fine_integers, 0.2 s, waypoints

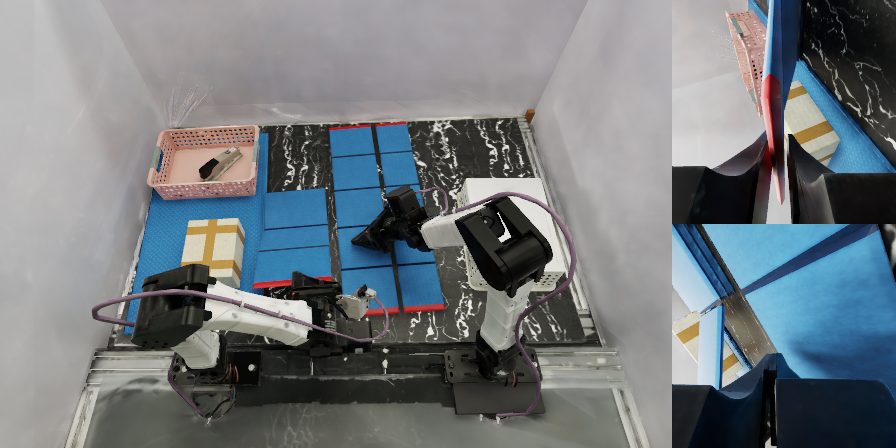R 315 -21 32, 39 61 -69, -44 -54 -72, 0. L 162 108 138, 91 10 -40, -40 -2 -92, 8. Camera -200 -12 960, 52 4 -85, 0 -100 -5
31514,-2088,3203,-22245,7533,-2444,0,16216,10774,13756,-15492,14257,-9094,797

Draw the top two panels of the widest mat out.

31703,342,6406,-20543,6892,-3623,0,16413,9701,14837,-15408,14338,-9422,0
